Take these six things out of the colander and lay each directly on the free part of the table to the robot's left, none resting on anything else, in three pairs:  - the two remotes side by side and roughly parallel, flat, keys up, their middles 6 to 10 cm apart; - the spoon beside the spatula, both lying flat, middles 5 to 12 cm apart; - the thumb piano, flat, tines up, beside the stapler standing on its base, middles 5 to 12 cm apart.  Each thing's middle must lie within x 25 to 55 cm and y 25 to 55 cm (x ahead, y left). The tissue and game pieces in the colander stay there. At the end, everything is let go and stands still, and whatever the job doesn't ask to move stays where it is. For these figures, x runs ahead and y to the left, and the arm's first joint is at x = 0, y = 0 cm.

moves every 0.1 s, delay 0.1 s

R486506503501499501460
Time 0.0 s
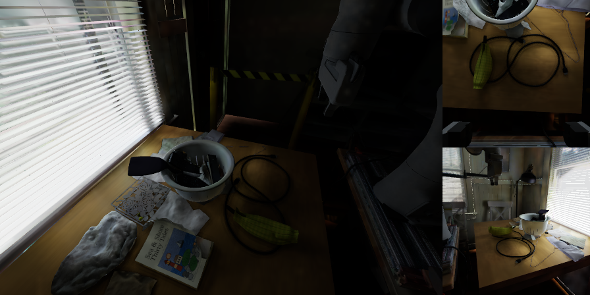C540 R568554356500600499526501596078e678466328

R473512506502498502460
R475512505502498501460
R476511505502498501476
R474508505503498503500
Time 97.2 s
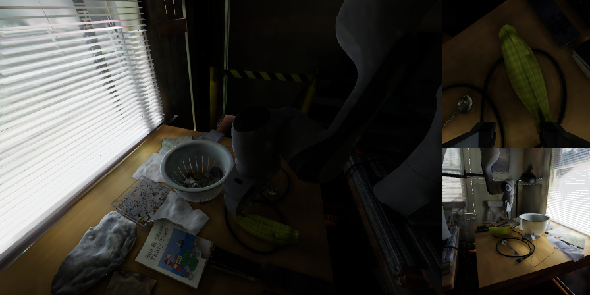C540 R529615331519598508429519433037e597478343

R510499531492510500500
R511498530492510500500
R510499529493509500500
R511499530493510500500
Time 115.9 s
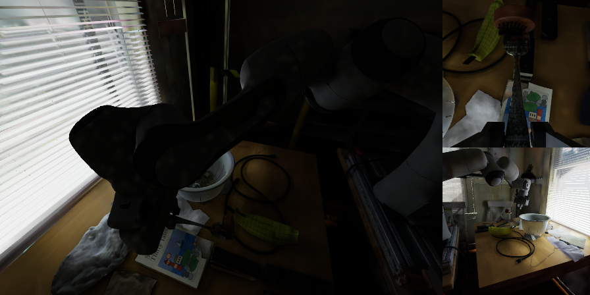C540 R473607305532595496486500401022e568531344

R506520476500510500490
R504521477500512501490
R503519479499510501490
R504524484500506501490e499505493
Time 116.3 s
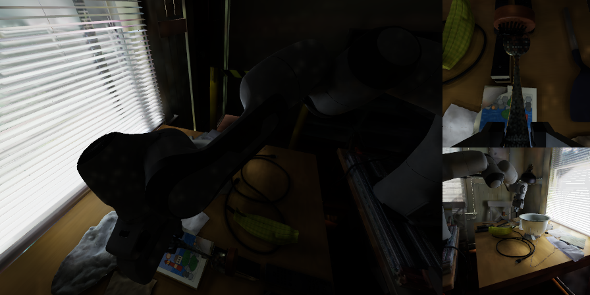C540 R476616295530595491471500404022e567533343

R501527488500505501490e499509490
R500522491500504501490
R500523494500502501490
R498525499
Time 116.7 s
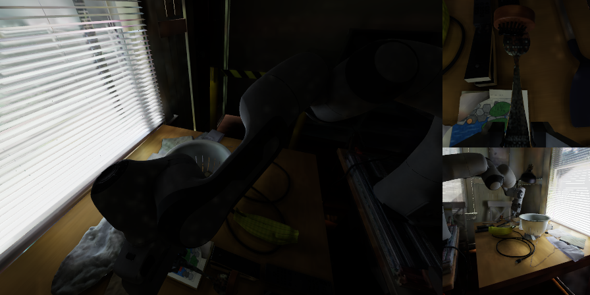C540 R477626290528595489465500407022e567537340

R499531498501500502490
R500530496
R498518498501500502490
R498512501
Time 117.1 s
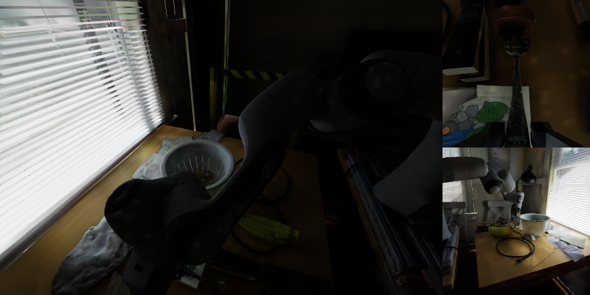C540 R477638289526596491464500407022e566542338

R501504500502500506490
R503497498503500510490
R507489498504500511490
R508489501504500509490
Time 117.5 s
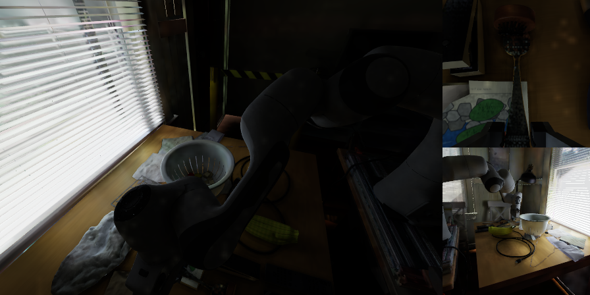C540 R477638288516598494464500407022e567540340

R506492500503500508490
R506493498503500507490e503476502
R506491499503500507490e504475500
R506490499503501508490
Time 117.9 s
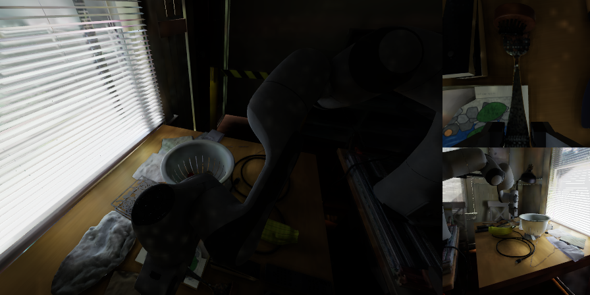C540 R479635288505600498465500406022e568530344

R508490498503501508490
R508492500503500508490
R507491500503500508490
R507490500503500509490
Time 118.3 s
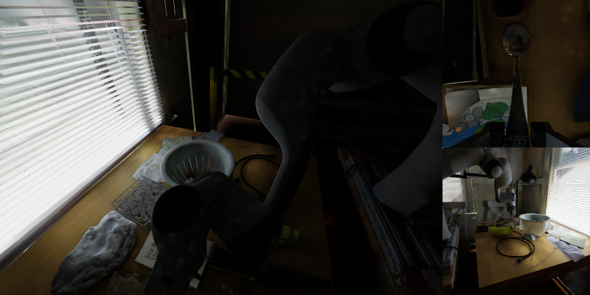C540 R481631287493600502465500406022e569521344

R505494500502500505490
R502498500
R498501502
R498501501
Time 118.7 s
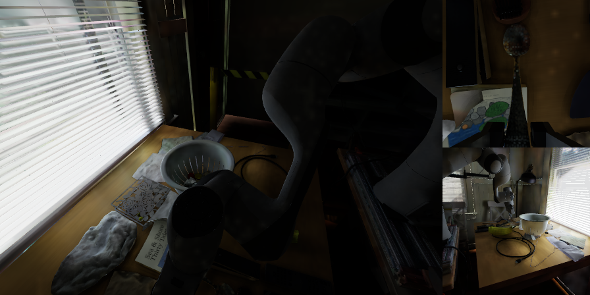C540 R483629287487599504465500406022e571517343

hold
hold
hold
hold
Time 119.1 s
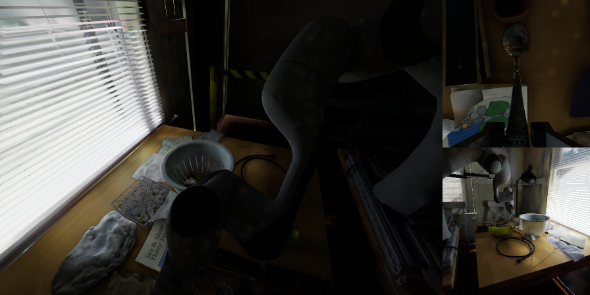C540 R483629287487599504465500406022e570518343

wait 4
R491494496500500498490
R482488491499499496490
R481490478497497490490
R488498469495497485490
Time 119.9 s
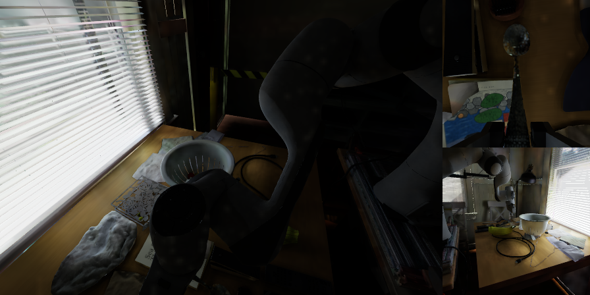C540 R479626284492600503466500406022e570521341

R498508464494497482490
R501509465494497482490
R502504480497498489490
R509507487497499490490
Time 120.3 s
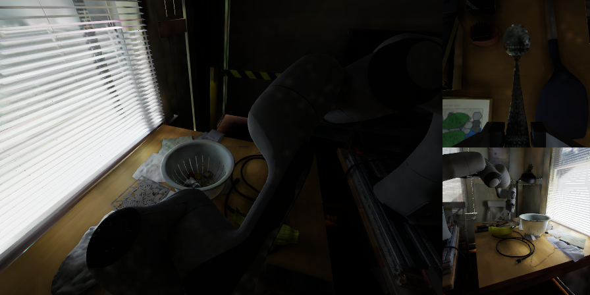C540 R478629269517598495470500404022e567536331

R520512488496499488490
R519513489496499489490
R517513491497499491490
R524511492497499489490
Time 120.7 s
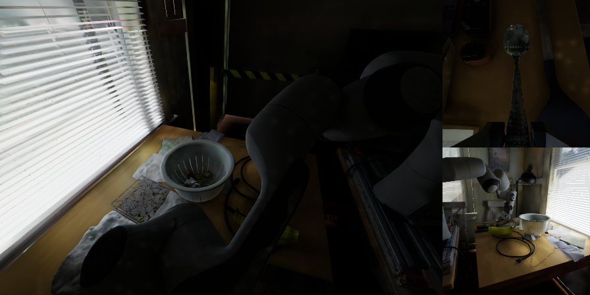C540 R486634265530595491472500404022e567542327

R528515492497499487490
R527518492496499488490
R525515492497499489490
R521511493497500491490e501507493
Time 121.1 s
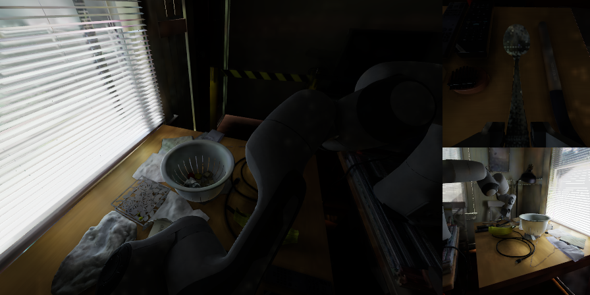C540 R497640262547587487474500404022e567547325

R514507495498500494490e501503493
R508508498499500496490
R505510499500499497490
R505512499
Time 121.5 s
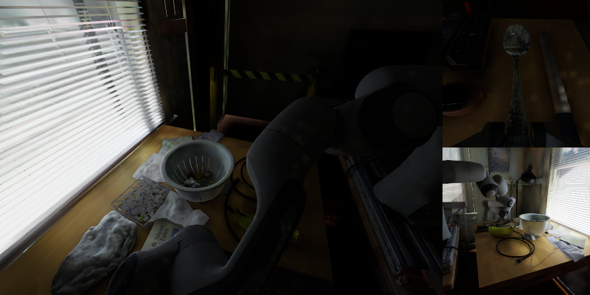C540 R504645260555582485474500403022e568550323

R504510498500500498490
R503504499
R500504501
R499506501
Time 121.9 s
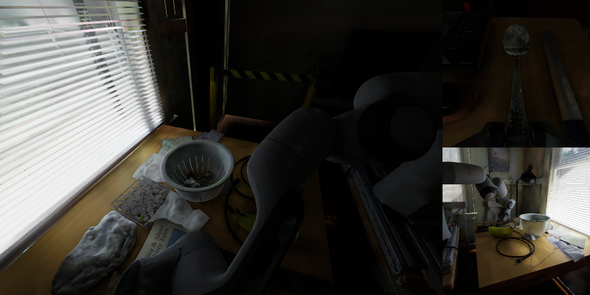C540 R505648259557581485475500403022e569553321

R499508500e502503491
R499507500e502502490
R499503499
hold
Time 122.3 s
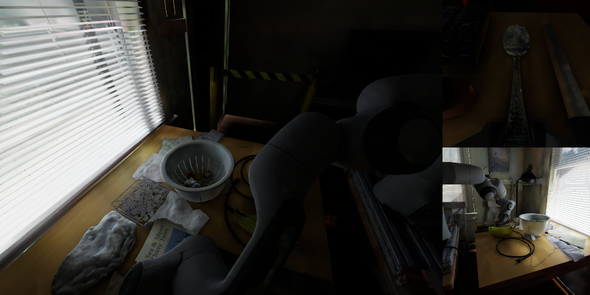C540 R505651259557581486475500403022e569555319

R499499503
R499499502
hold
hold
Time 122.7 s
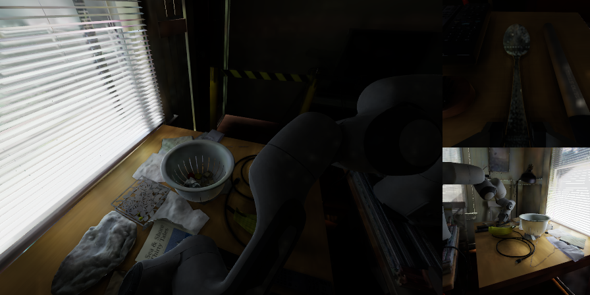C540 R505651259557581485475500403022e569555319

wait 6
R500500500500500500514
R500500500500500500513
R500500500500500500513
hold
hold
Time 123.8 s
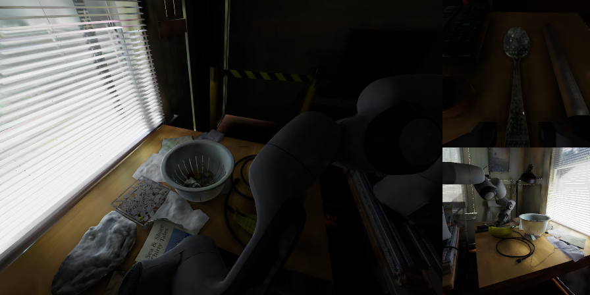C540 R505651259557581485475500403034e569554319

hold
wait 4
R500488500500500502500
R500476500501500505500
R499462509502500509500
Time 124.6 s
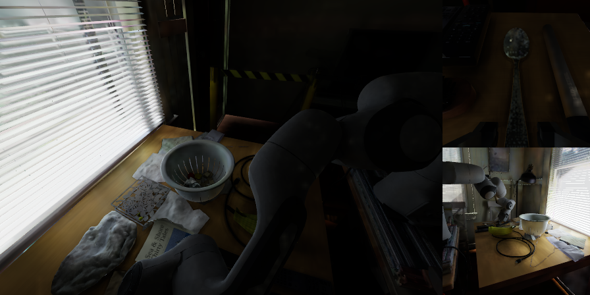C540 R505648259555582486475500403033e569551321

R499459517503500510500
R498462526502501510500
R496464529502500510500
R496465530502500511500
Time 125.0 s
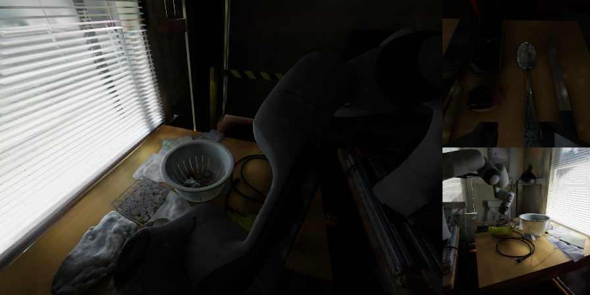C540 R503631267543590489475500403033e568528333

R496464529503500511500
R496464529503500511500
R495465529502500510500
R498481517501501506500
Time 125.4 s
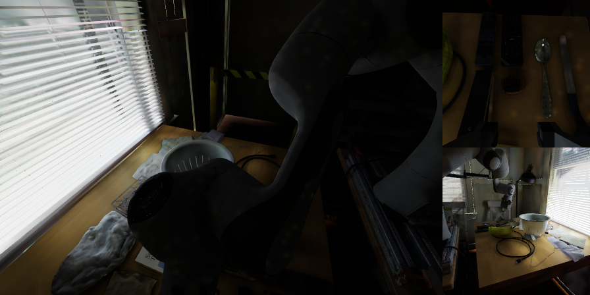C540 R500616279528596493475501403033e573511341

R501496505e505490499
R501505496e499501493
R498502497
R497498501
